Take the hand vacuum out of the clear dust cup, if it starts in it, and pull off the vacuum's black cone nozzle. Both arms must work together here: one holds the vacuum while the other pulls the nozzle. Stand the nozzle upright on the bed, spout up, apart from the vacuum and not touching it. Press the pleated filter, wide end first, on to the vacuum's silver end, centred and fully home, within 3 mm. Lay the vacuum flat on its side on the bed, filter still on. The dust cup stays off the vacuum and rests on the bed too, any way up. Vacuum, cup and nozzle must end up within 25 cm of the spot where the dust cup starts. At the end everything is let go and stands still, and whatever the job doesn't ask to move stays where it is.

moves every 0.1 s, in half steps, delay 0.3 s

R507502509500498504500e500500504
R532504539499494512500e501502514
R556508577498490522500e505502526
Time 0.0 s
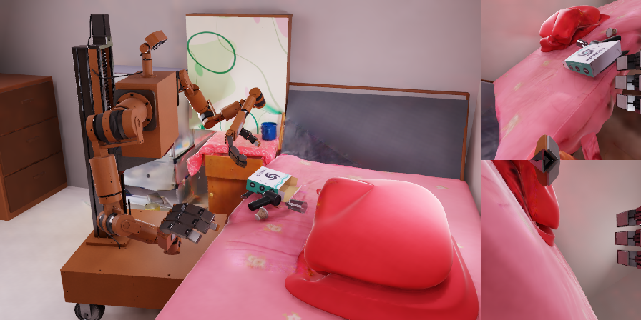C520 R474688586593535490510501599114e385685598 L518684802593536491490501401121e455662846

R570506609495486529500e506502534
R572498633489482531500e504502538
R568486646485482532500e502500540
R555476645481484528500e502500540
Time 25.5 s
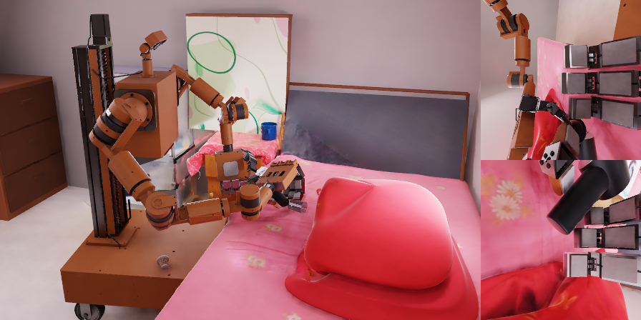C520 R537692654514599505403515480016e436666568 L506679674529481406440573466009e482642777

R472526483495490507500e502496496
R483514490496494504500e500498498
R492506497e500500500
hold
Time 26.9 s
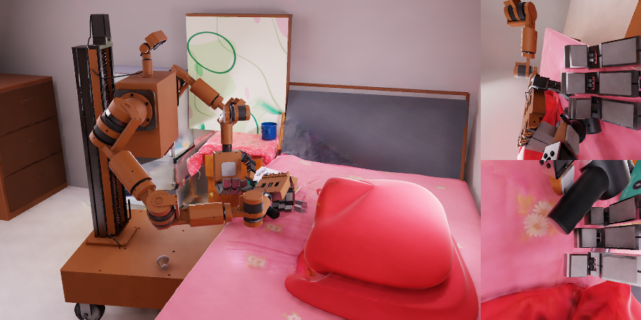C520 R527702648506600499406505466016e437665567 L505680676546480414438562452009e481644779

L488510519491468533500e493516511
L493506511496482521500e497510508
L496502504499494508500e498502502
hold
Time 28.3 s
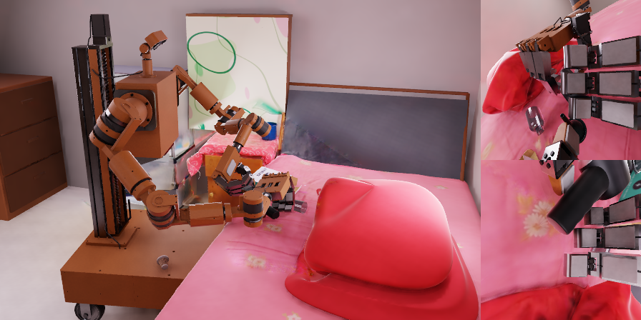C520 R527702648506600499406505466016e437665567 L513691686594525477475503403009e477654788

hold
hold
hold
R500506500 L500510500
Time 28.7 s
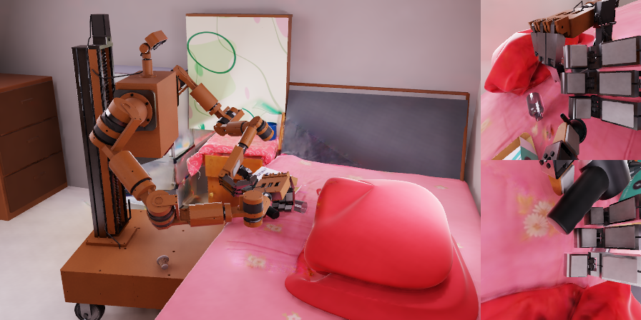C520 R527702648506600499406505466016e437665567 L515693687593532484484498401009e476655790

R502510498 L500518500
R500510500 L500518500
R500510500 L500516500
R500510500 L500514500
R500508502 L500514498
R500506500 L500512500
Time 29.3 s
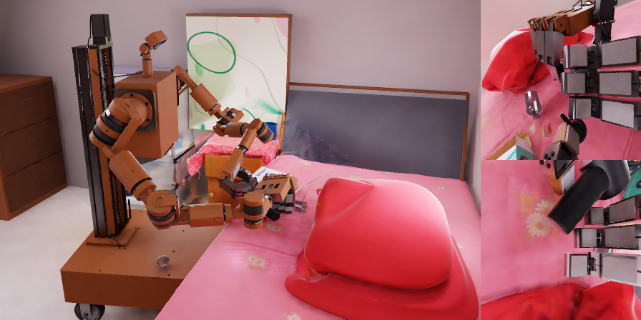C520 R528704648506600499406505466016e437665568 L515696687593532484484498401009e475656790

R500506500 L500512502
R500506500 L500510500
R500506500 L500508500
R500504502 L500508500
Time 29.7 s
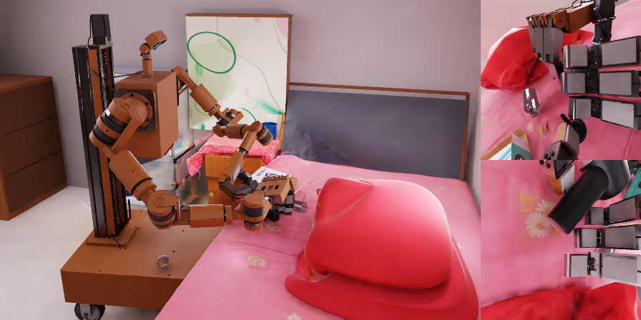C520 R528705648506600499406505466016e438665568 L515699687593532484484498401009e475657790

R500504500 L500508500
R500504500 L500508500
L498506500
R500502500 L498504500
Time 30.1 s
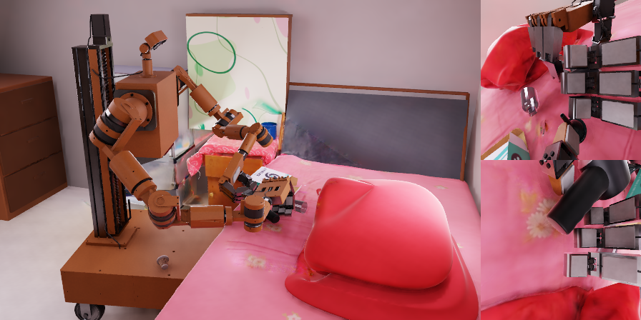C520 R528706648506600499406505466016e438665569 L515701687593532484484498401009e474657790

R500504500 L500504500
hold
R500502500 L500504500
R500504500 L500506500
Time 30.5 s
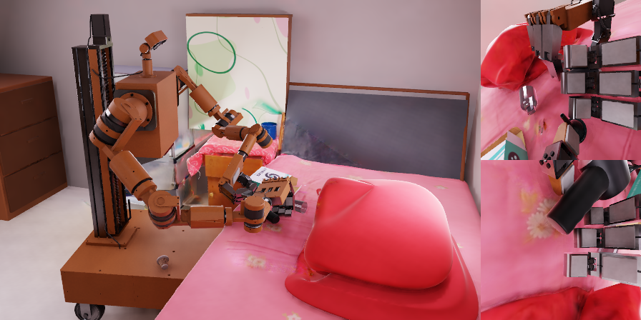C520 R528707648506600499406505466016e438665569 L515702687593532484484498401009e474658790

R500504500 L500504500
R500504500 L500504500
R500504502 L500504498
R500504502 L500506500
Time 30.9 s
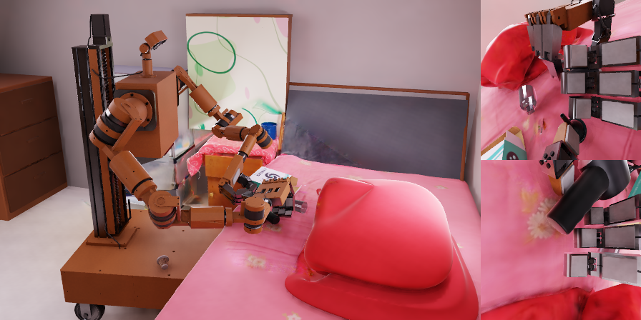C520 R528708648506600499406505466016e438665569 L515703687593532484484498401009e474658790

R500506500 L500506500
R500506500 L500504500
hold
hold
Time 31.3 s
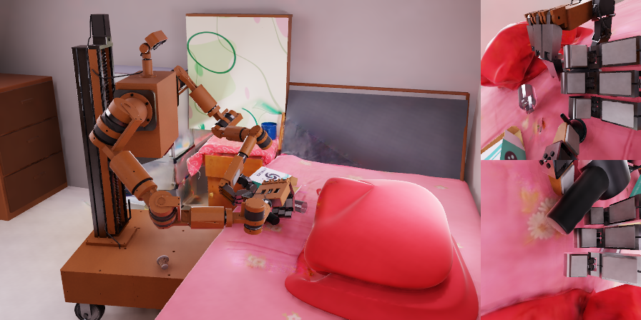C520 R528709648506600499406505466016e438666570 L515704687593532484484498401009e473658790

hold
hold
R500500500500500500540 L500502500500500500528
R500500500500500500540 L500500500500500500528
R500500500500500500520 L500500500500500500506
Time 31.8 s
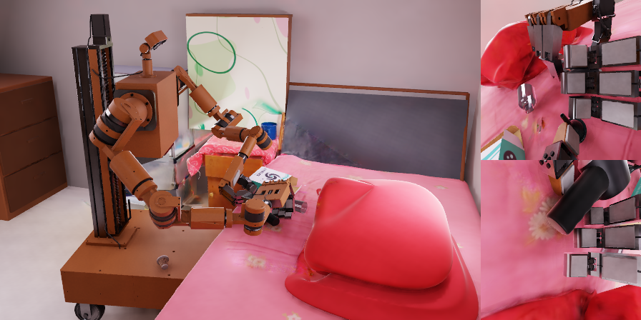C520 R528709648506600499406505466016e438666570 L515704687593532484484498401009e473658790

R500500500500500500509
hold
hold
hold
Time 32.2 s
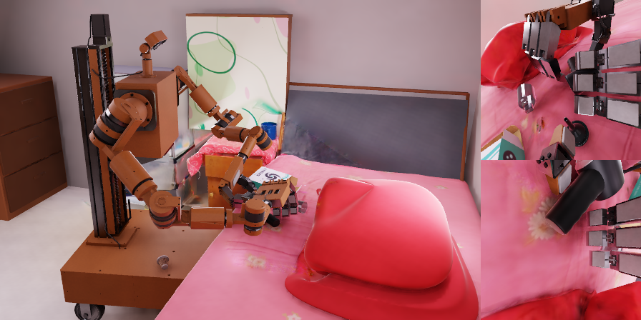C520 R528709648506600499406505466063e438666570 L515704687593532484484498401035e473658790

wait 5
R500488500 L498492500
R500476500 L496482500
R502472500 L496480500
R502474498 L498480500
R500472498 L498480500
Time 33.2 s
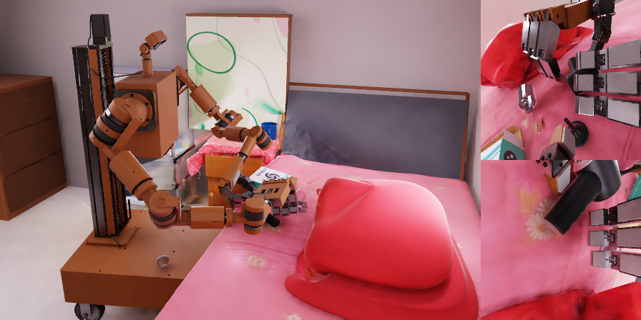C520 R527708649506600499406505466064e438666570 L515704687593532484484498401036e473658790

R500472498 L496478500
R502480500 L498486502
R502482500 L500486502
R500476500 L500482500
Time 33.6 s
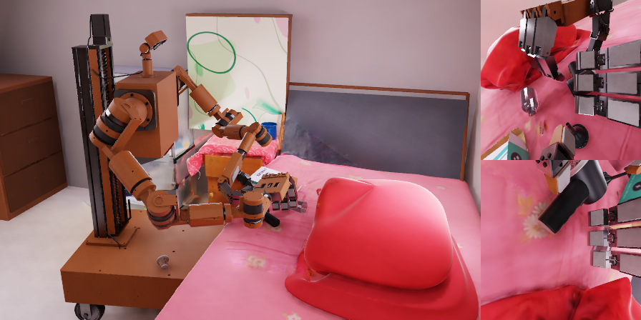C520 R527702649506600499406505466064e437665567 L514699687593532484484499401036e474658790

R500472498 L500478498
R502472498 L498478500
R502472500 L498480500
R502472500 L500480500
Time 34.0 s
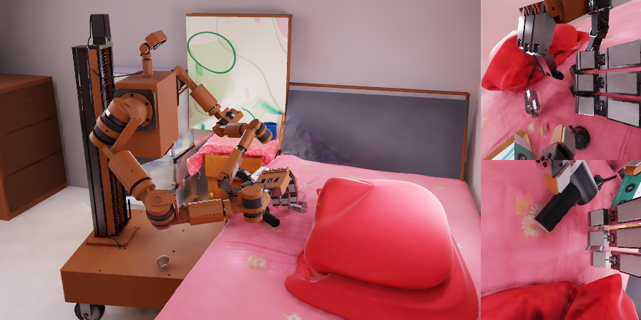C520 R527697649506600499406505466064e437663565 L514696687593532484484499401036e475657790

R500482500 L500486500
R500494498 L500494500
hold
hold
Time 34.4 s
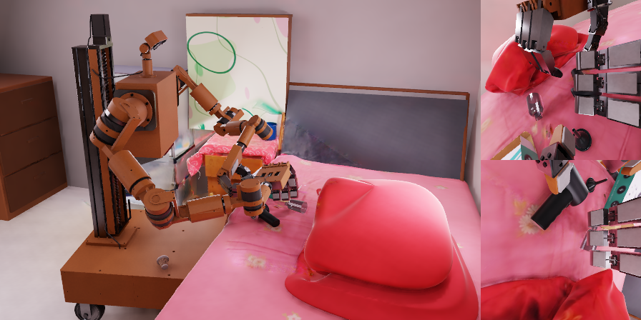C520 R527691649506600499406505466064e437662563 L513692687593532484484499401036e476655790

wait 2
R491498495
R479496490
R474498487
R476498486
R476496486
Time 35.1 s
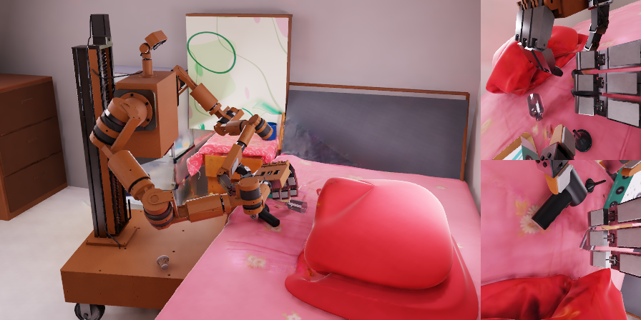C520 R526690648506600499406505466064e436662562 L513691687593532484484499401036e476655790

R474496487
R476498486
R479498488
R479498490
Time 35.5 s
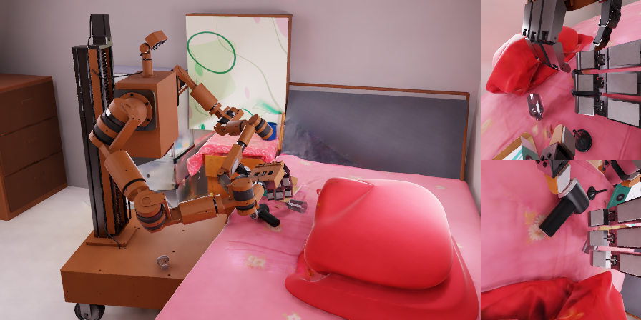C520 R521690645506600499406505466064e431662558 L513691687593532484484499401036e476655790

R477498490500502500500
R475498489
R473500489
R475500489
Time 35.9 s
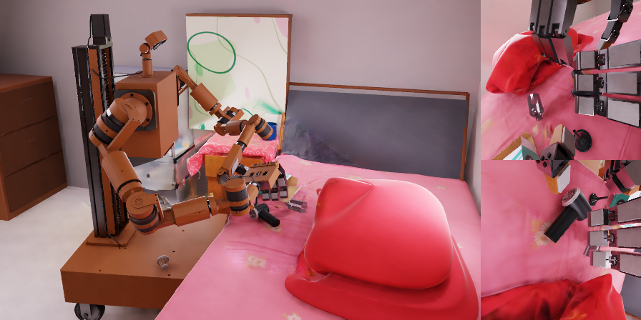C520 R516689643506600499406505466064e426662555 L513691687593532484484499401036e476655790

R475498489
R475498489
R479498490
R477500492502502500500
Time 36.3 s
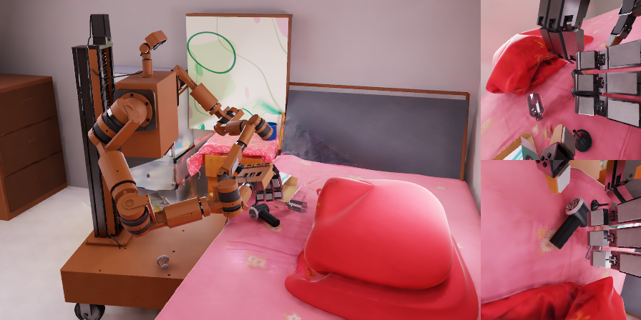C520 R510689641506600499406505466064e421662552 L513691687593532484484499401036e476655790

R475500493
R473500491
R473500491
R473500493
